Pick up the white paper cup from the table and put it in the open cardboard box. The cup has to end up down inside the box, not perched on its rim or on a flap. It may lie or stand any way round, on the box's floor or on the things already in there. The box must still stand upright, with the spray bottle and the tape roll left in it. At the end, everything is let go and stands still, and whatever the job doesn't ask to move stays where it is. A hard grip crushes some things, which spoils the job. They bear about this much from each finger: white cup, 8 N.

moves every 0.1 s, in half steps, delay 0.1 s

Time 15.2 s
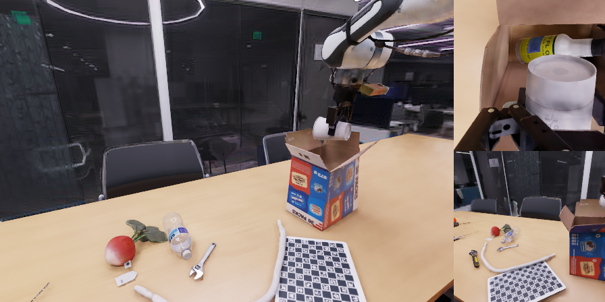C517 R596550447495600507423500437069e601466323

R498602504504504485500
R501602504503504488500
R502600503503504488500
R505600504503504488500
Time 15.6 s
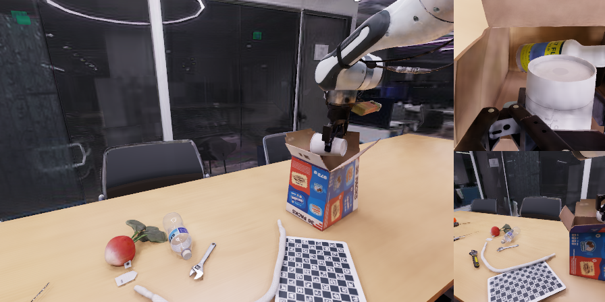C517 R595565448499600506422503437069e599469327

R507594502503504488500
R507584502504502489500
R507558502504502492500
R507548502504502492500
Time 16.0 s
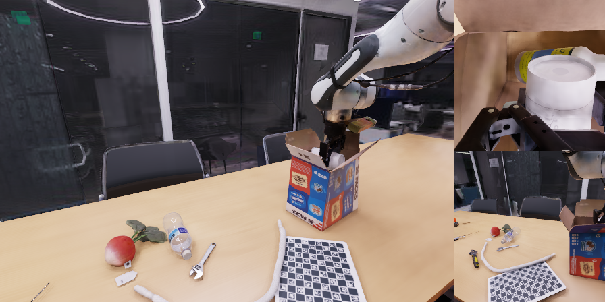C517 R595579448502600505422505437069e598473332

R508538501504502492500
R508534501505502494500
R507534500505502494500
R507530500505502494500
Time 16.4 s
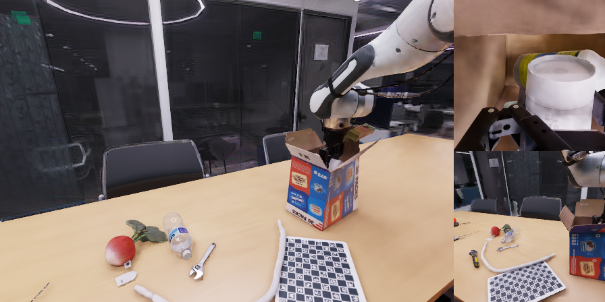C517 R595585449502600505422505437069e598475334

R506520498505502494500
R506518498505502494500
R506518498505502494500
R506520498505502494500
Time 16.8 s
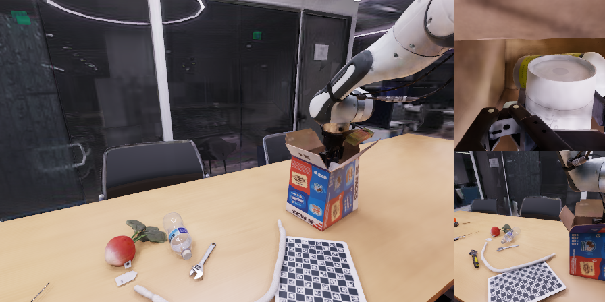C517 R595588449502600505422505437069e597476335

R506522498504502495500
R504518499504502495500
R504512499504502495500
R506506501505502494500
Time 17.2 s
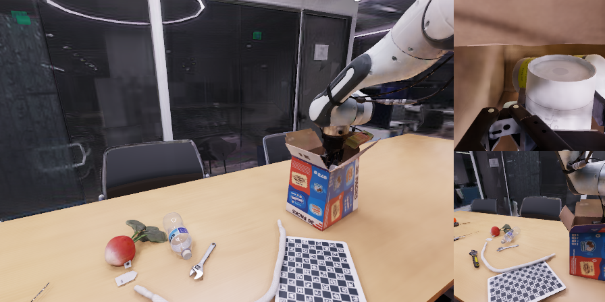C517 R596591449503600505422505437069e597477336

R506504501505502494500
R506502501505502494500
R504502499504502495500
R503502498504502495500
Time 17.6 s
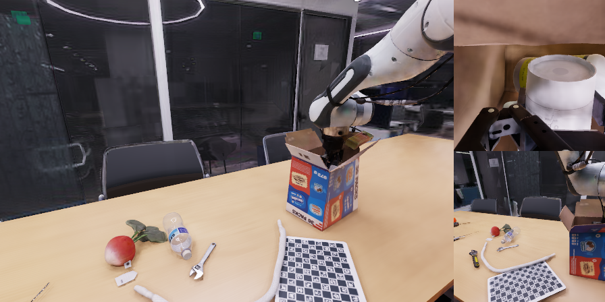C517 R596591449503600506422506437069e597477336

R502502496
R502500496
R502498496
R502496496
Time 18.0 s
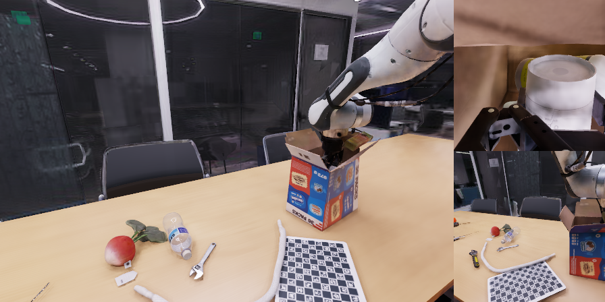C517 R596592449505600507422509438069e596477336

R502496496
R501496494
R499496496
R499496496
R499496496
R499496498500500500508
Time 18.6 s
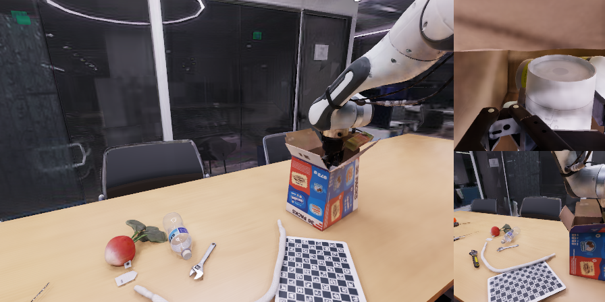C517 R596592449506600507422509438069e596476335

R499498498500500500508
R500500500500500500506
hold
hold
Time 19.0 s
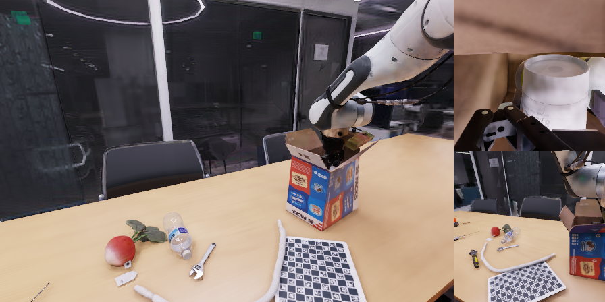C517 R596591449505600507422509438077e597476335

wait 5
R498476501
R497452500
R494412499
R492380493500500503500
R490356490501500504500
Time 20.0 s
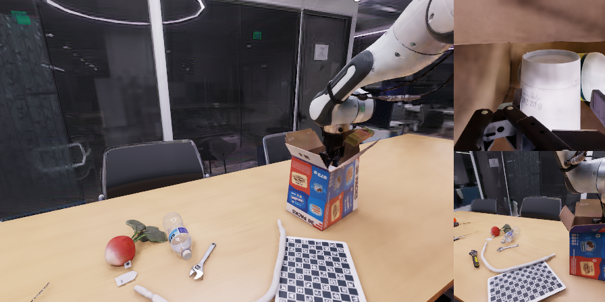C517 R596586449505599509422510438077e597474333

R489346486
R487346482502500506511
R484348482505498506511
R482360483505498506508
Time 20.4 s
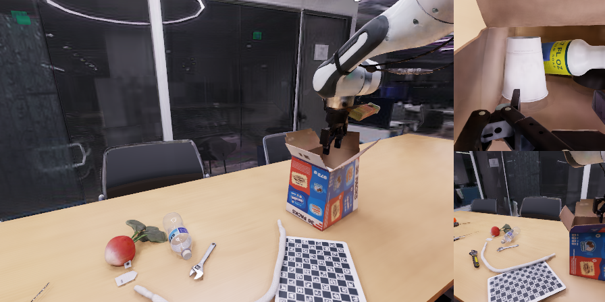C517 R595563448504599511422510438085e598467324

R481370482503498508500
R484414485500498507500
R488454491
R489486496
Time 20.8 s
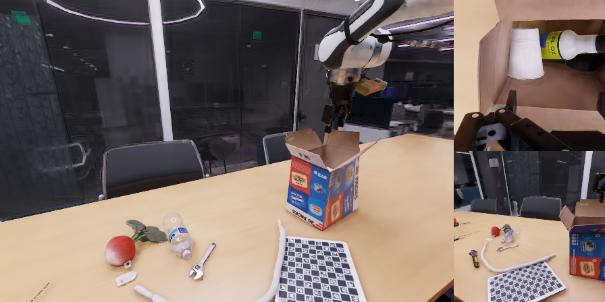C517 R594546446502599515422511439088e599462317

R490502500
R488506501
R488506501
R491504504
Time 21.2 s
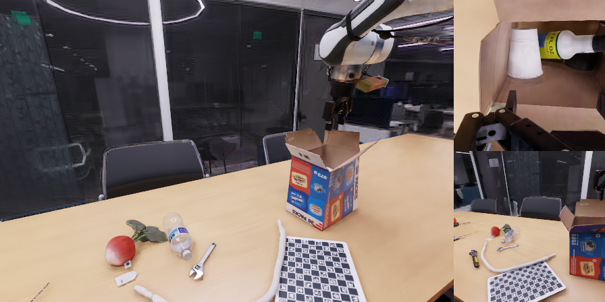C517 R593543445501599515422510439088e600461316

R493502508
R496500508
R499498508
R502498506
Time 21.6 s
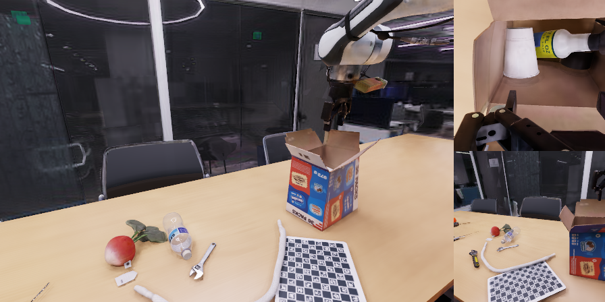C517 R592544445500599514421508439088e599461317

R502498503
hold
hold
hold
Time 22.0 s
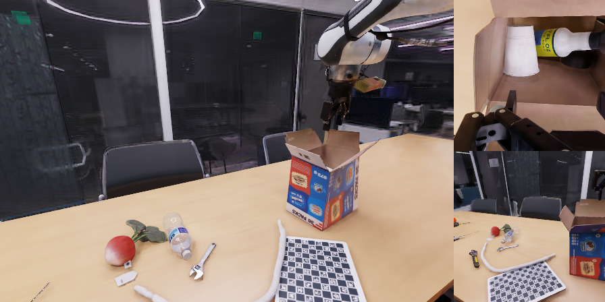C517 R592544446499599514422508438088e599462317

hold
hold
hold
hold
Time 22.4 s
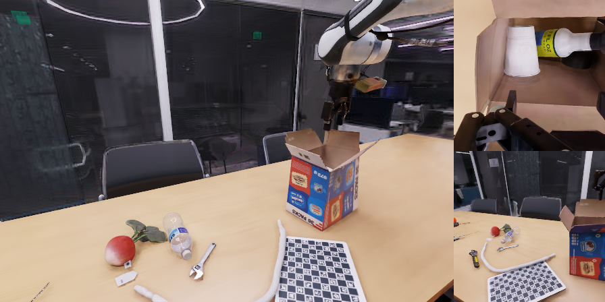C517 R592544446499599514422508438088e599462317

hold
hold
hold
hold
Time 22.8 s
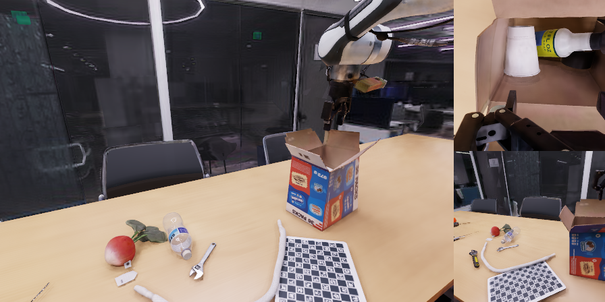C517 R592544446499599514422508438088e599462317

hold
hold
hold
hold
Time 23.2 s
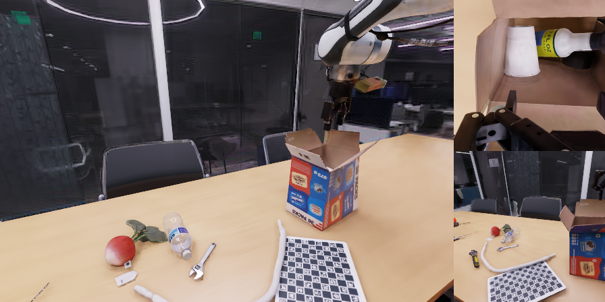C517 R592544446499599514422508438088e599462317

hold
hold
hold
hold
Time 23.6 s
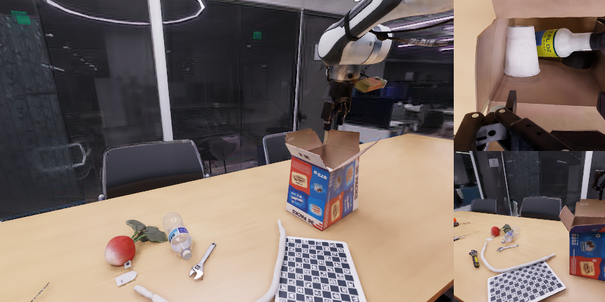C517 R592544446499599514422508438088e599462317

done
